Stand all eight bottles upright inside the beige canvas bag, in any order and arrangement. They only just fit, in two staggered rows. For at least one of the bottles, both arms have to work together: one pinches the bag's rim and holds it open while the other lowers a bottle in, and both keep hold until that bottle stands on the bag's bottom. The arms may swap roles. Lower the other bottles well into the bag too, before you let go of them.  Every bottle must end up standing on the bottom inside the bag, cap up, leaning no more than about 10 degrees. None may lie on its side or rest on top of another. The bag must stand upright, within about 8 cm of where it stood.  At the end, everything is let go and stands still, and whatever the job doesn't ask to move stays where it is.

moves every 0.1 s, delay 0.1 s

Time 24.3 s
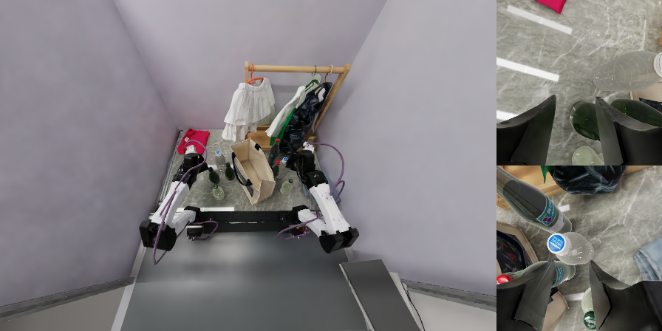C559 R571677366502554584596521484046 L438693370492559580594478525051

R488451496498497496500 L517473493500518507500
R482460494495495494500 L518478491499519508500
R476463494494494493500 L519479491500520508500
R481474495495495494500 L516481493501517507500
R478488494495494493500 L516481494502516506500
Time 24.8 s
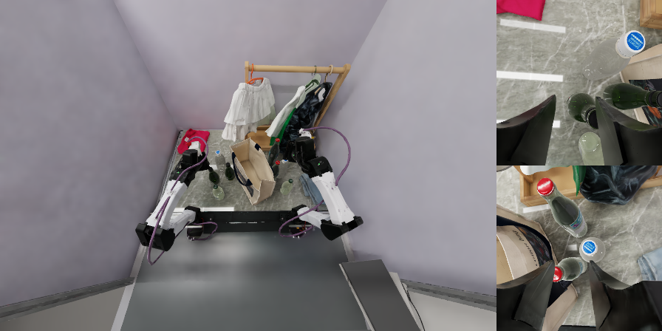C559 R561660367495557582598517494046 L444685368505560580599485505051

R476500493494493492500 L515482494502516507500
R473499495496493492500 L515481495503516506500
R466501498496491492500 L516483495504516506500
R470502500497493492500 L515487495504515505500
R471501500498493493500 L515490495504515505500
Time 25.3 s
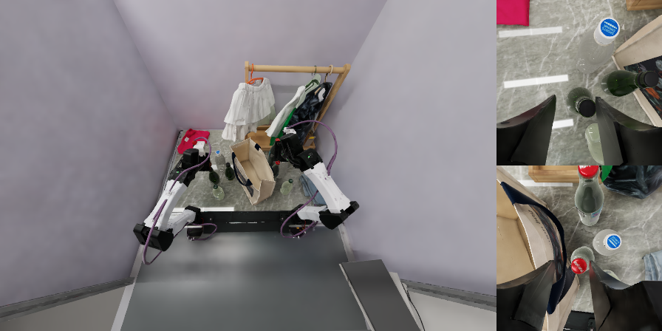C559 R549663366490567574599507507046 L448683365514561578599492488051

R478498501500495494500 L512489496504512504500
R483496501501496495500 L510491497504511503500
R487494501502497496500 L509493497504509502500
R488493502503498497500 L508494498504508502500
R490493502503498497500 L508496498504507502500
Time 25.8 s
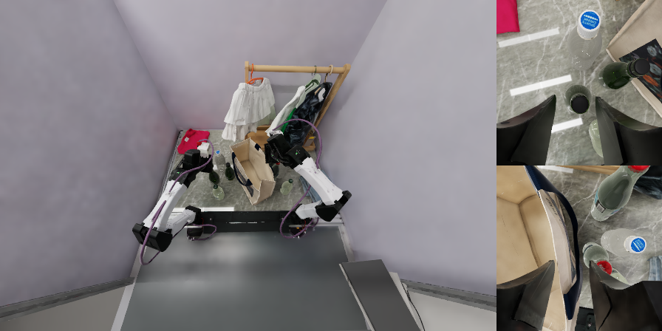C559 R539667365487571569599501517046 L451683364521561576597497476051

R492492503503499497500 L507498498503507502500
R493491503503499498500 L506499499503506501500
R494490504503499498500 L505499499503505501500
R495490503503499498500 L506499500503505500500
R494491503503499498500 L506498500503505500500
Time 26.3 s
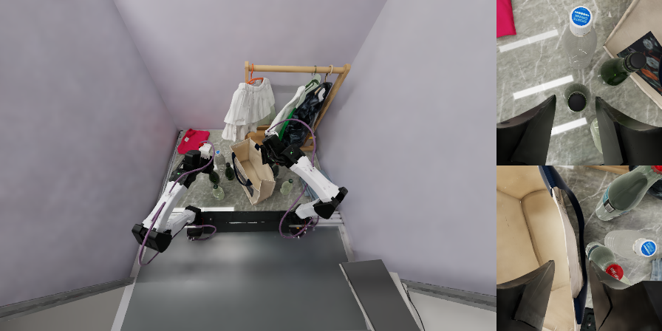C559 R535669365487573567598499520046 L452683363523561576596499471051

R495490502504499498500 L506497501503504500500
R498490502504500498500 L506496501504504500500
R501488503504500498500 L505496502504503500500
R502488504504501499500 L504495502504502500500
R502488504504501499500 L504494503504502499500
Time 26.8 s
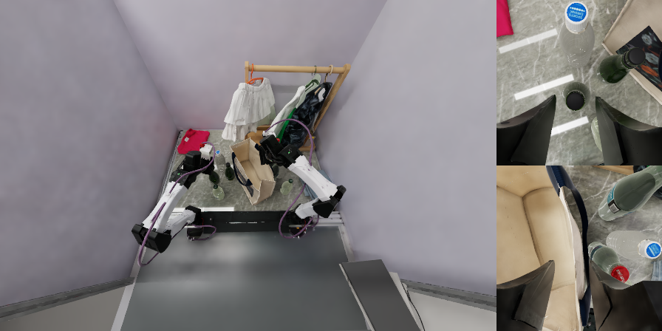C559 R533670365486573566598498522046 L453684362525562575595500469051

R502488504504501499500 L504494503504502499500
R502490503504501499500 L503494503504501499500
R501494502 L503496502
L502498501
hold
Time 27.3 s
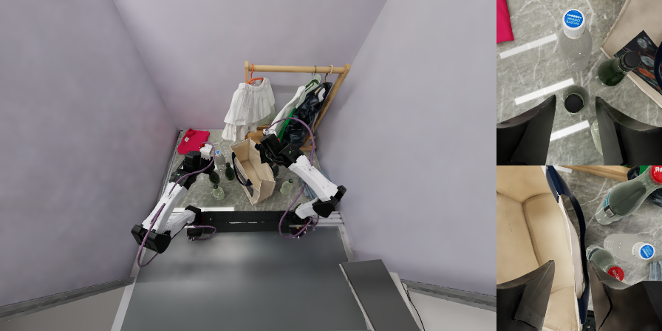C559 R533667366488571569598497521046 L454683363526559576595500467051

hold
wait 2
R500503500 L499503502
R500506500 L499505504
R500513501 L499512506
R500522502 L499518509
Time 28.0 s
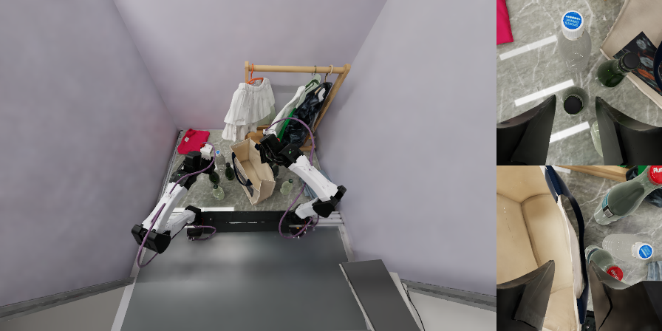C559 R534667366488571569598496521046 L454683363526558577594500467051

R501528502 L500524509
R501526502 L500523508
R501519503502501503500 L500519508
R499509502502501504500 L500510507
R500508502502501504500 L500507507
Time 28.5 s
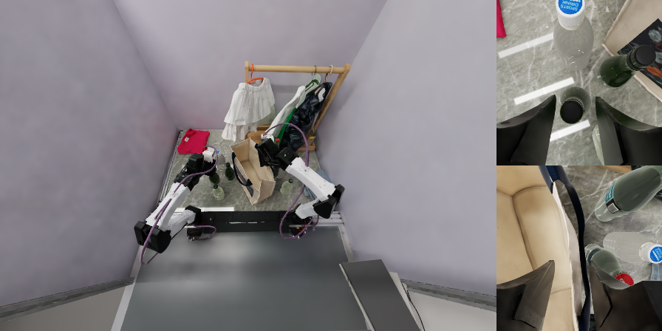C559 R534676366490573568597494522046 L455692364526560576594500467051

R500508501502501504500 L500507506
R501511501501501503500 L499510505
R501511500501501503500 L499511504
R501507500501501503500 L499508504
R501508500501501503500 L499507504
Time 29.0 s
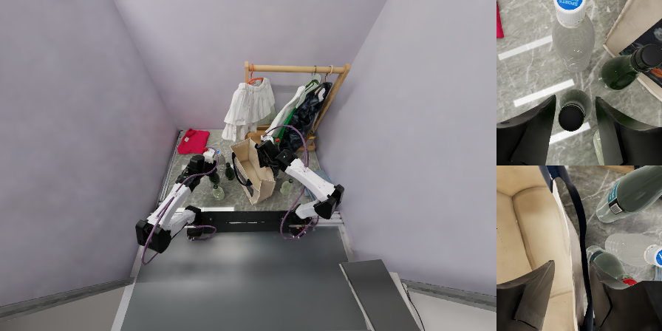C559 R533679366489572568597494521046 L455695365527559576594500467051

R502507499501501503500 L499508504
R503506499501501503500 L499508504
R503505499 L499507503
R502503500501501503500 L499504503
R502503499 L498502503
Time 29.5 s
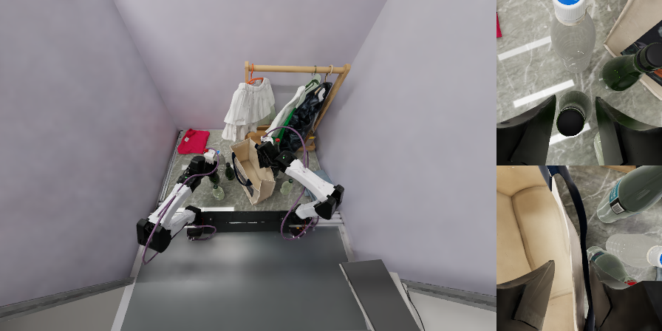C559 R533680367489572568598494521046 L455697366527558577594500467051

R502503499 L498502502
R503504499 L498502502
R502503499 L499502501
hold
hold
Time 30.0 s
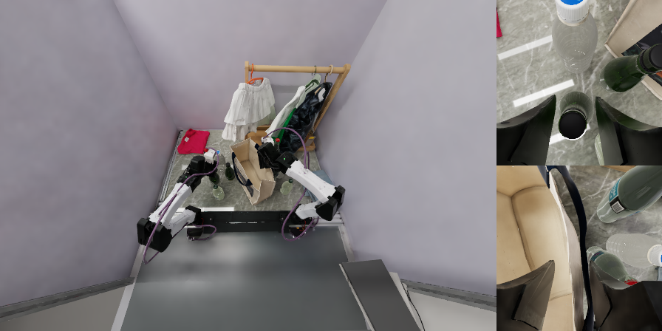C559 R534681366489571569598495521046 L455698366526559576594500467051

hold
hold
R499501499
hold
hold
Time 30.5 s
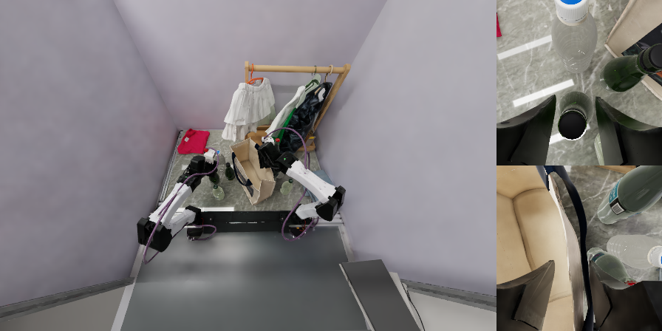C559 R533681366488571569598496521046 L455698366527559576594500467051

hold
hold
R501501499500500499470 L500500500500499500460
R501501499500500499470 L500500500500499500460
R501501499500500499478 L500500500500499500460
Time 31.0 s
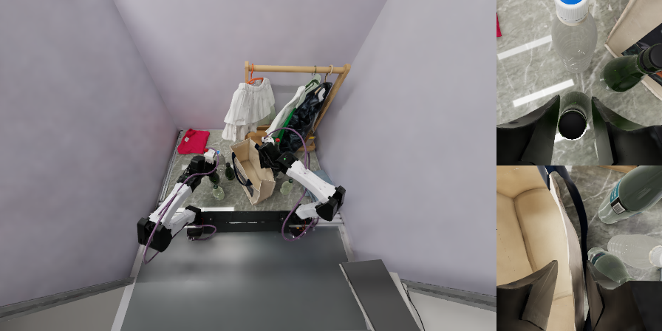C559 R533681366488571569598497521028 L455698366527559576594500467033

L500500500499500500475
L500500500499500500475
L500500500499500500475
hold
R501500500500500499493
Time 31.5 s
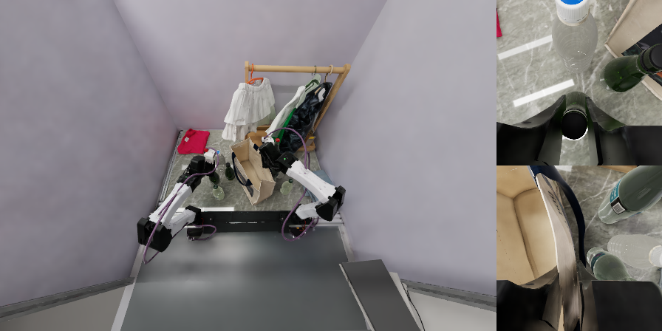C559 R533681366488571569598497521017 L455698366526559576594500467026

R501500500500500500493
R501500500500500500495
hold
hold
hold
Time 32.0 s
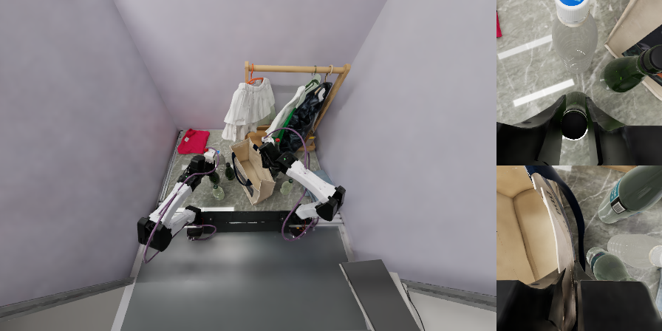C559 R533681366488571569598497521010 L455698366526559576594500467026

hold
L500499499
R500499500500500500490 L500494499
R500499500500500500490 L500489499
R500500500499499501494 L502474498501501500490
R501499501499500501494 L504459499503502499490
R501499501499500502494 L504459502505502498490
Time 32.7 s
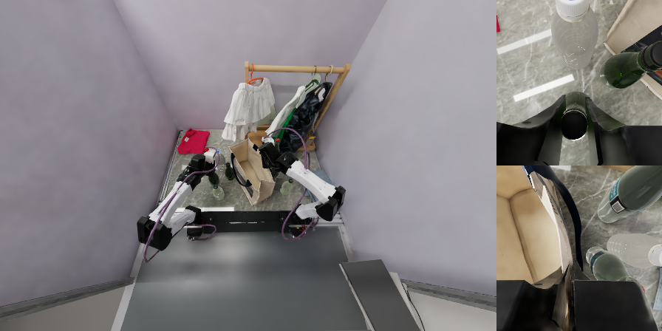C559 R534681366488571569598496521007 L454698365525564573594500467026

R503500502 L508446507510503497490
R504500503498500504494 L512437510514504495490
R506500504498500504494 L514430510515505495490
R506500505498499505494 L517423510516506494490
R505500504498499505494 L517423509516506494490
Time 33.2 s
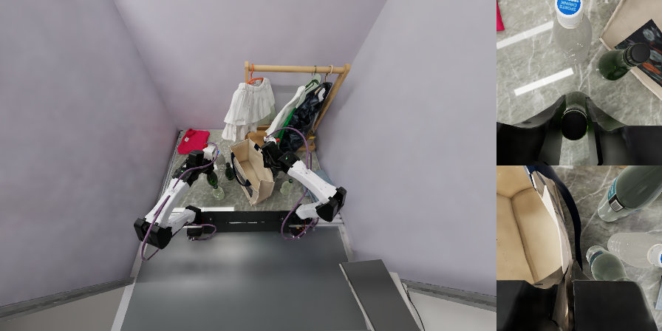C559 R535682367487572568598500520006 L455687363526566571594500465026

R504500504498498505494 L517425508515506494490
R502500503499498504494 L514440507514505495490
R500499503500498503494 L514441506513505495490
R500499502500498502494 L514438505514505495490
R500499503500498502494 L515430505514505494490
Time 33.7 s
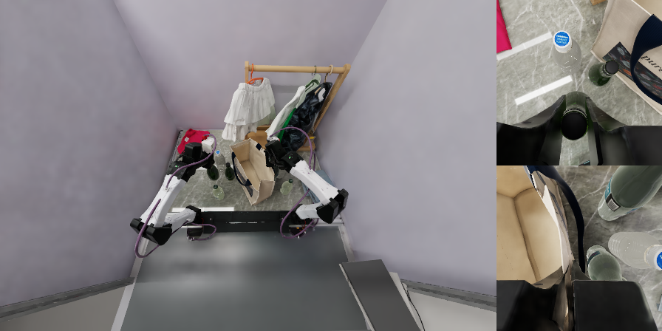C559 R537682367484573566598505519006 L458671363531563572592500461026

R499499503 L514436507516504494490
R499499502 L513434506516504493490
R498499502 L513435505515504494490
R498499502 L514429504515504494490
R498499502 L513437505516503493490
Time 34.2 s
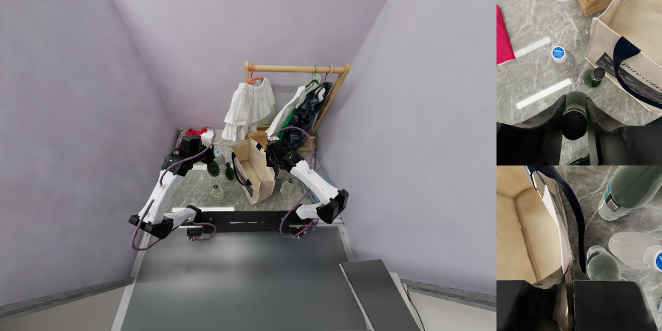C559 R538682368483573566598505520006 L462657363534561572590500457026

R498499502 L513435504516503493490
R498499501 L511435502515503493490
R498499501 L513428503515503493490
R498499501 L511437504516502492490
R498499500 L516439504516502492490
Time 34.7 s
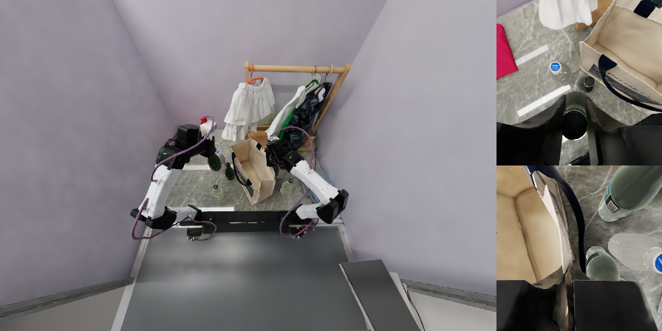C559 R538682368482573566598505521006 L466642363539557573588500453026

R498499500 L520442503515502492490
R499499501 L521443505514502493490
L531447509515502491490
L535454511515500491490
L536461510515500491490
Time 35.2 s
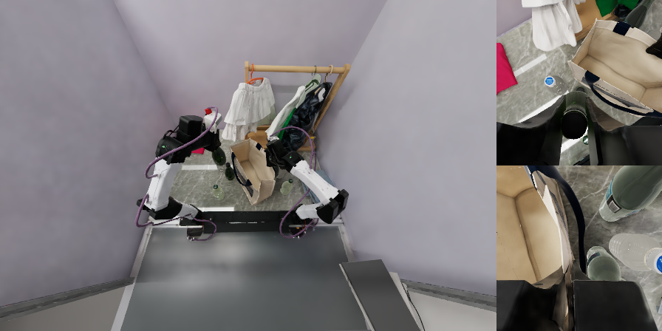C559 R538682368481573565598506521006 L474632364544554572585501448026

L540464513515499490490
L540464516515498488490
L540459519517497487490
L533454518518497485490
L529452518519497484490
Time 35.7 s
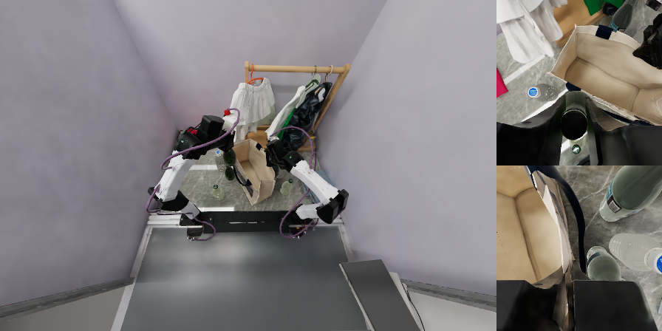C559 R538682368481573565598506521006 L490635365545557569582504443026

L525450516519497483490
L524448514519497483490
L524448514518497483490
L522449513518498483490
L519450513517497483490
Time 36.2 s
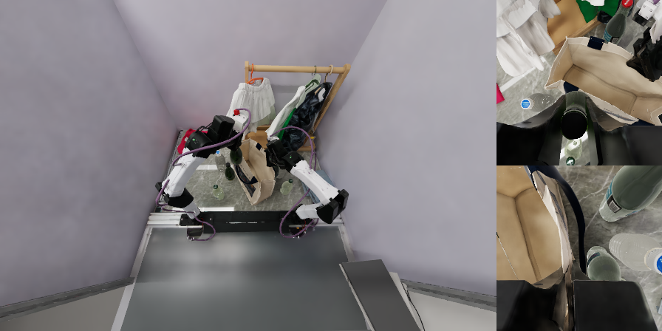C559 R538682368481573565598506521006 L498636368546555569581505442026

L514450511517497483490
L513450510517497483490
L514450510516498483490
L515449510516498483490
L516450511516498483490
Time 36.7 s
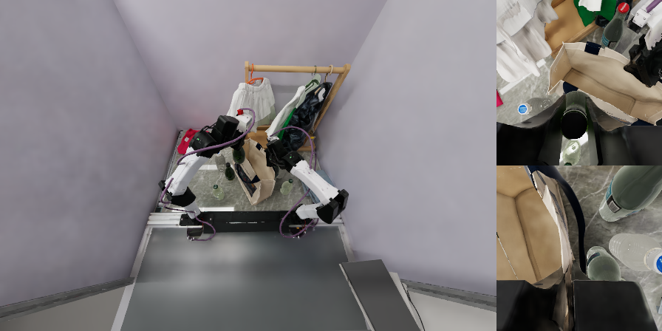C559 R538682368481573565598506521006 L501636369546554570581505442026

L513451509516498483490
L509452507515497483490
L507450507516497483490
L507450507515497483490
L507451507515497483490
